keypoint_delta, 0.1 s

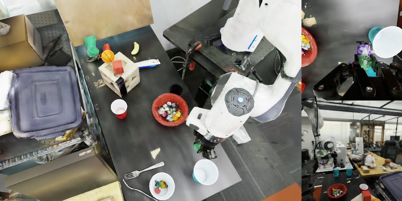R 182 760 197, -8 100 -6, 27 -3 -96, 29. Camera 945, 0 89 46, 100 0 0

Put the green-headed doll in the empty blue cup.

R518499466485496467471498524
